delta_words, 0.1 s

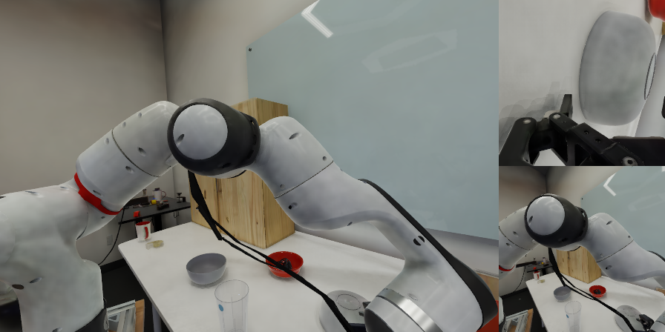R 269 459 477, 3 49 87, 0 -87 49, 87. Camera 511, 0 5 100, 100 6 0

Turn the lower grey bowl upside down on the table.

R left 13 up 58 near 25 tipnear 1 tipleft 2 open 1
